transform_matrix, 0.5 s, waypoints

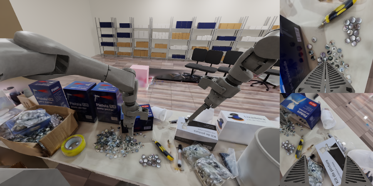R 246 -292 223, 26 22 -94, 64 -77 0, 119. L 232 70 63, -1 0 -100, -100 7 1, 0. Base. Camera -229 25 635, 86 -1 -51, 0 -100 1
right matrix: 0.719 0.643 0.263 0.246 0.603 -0.766 0.223 -0.292 0.345 -0.002 -0.939 0.223; gripper: 0.119
left matrix: -0.071 -0.997 -0.007 0.232 -0.997 0.071 0.003 0.070 -0.003 0.007 -1.000 0.063; gripper: 0.000
base: 0.000 0.000 0.000

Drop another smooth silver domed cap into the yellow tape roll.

right matrix: 0.719 0.643 0.264 0.246 0.604 -0.766 0.222 -0.292 0.345 0.000 -0.939 0.223
left matrix: -0.081 -0.997 -0.004 0.240 -0.997 0.081 0.002 0.054 -0.002 0.004 -1.000 0.055
